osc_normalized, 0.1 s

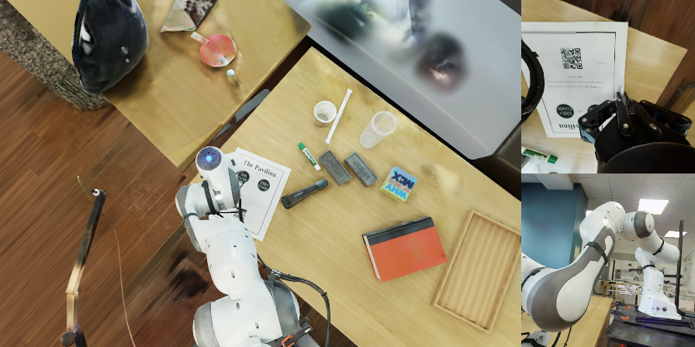R 356 623 8, 0 -1 -100, -38 93 -1, 9. Camera 279 351 1341, 14 14 -98, 71 -71 0

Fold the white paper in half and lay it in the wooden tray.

[0.018, -0.034, 0.113, 0.000, 0.000, 0.000, 0.99]
